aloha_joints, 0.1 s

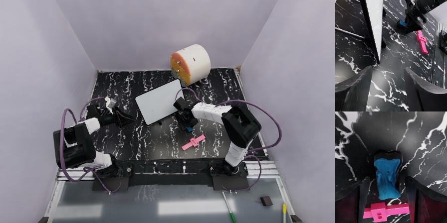R joints 41 104 61 -37 8 13, 254 -107 21, 24 1 -97, 45 -89 10, 50. L joints 20 84 32 -5 84 24, 260 222 122, 38 -92 -9, -76 -36 54, 48. Camera -124 16 851, 51 0 -86, -1 -100 0
[0.344, 1.472, 0.551, -0.090, 1.466, 0.417, 0.55, 0.711, 1.809, 1.071, -0.638, 0.138, 0.231, 0.57]

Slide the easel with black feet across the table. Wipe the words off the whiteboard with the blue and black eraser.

[0.344, 1.473, 0.551, -0.090, 1.466, 0.417, 0.55, 0.717, 1.758, 1.096, -0.702, 0.138, 0.238, 0.58]
